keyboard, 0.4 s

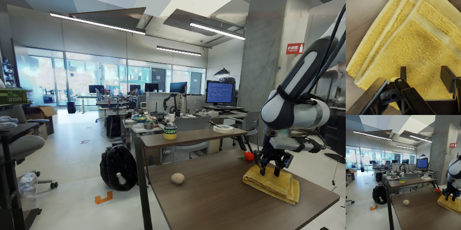R 412 330 526, 0 100 -1, -100 0 7, 53. Camera 367, 1 18 98, 100 -3 0

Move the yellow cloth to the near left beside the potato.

> f2 x1
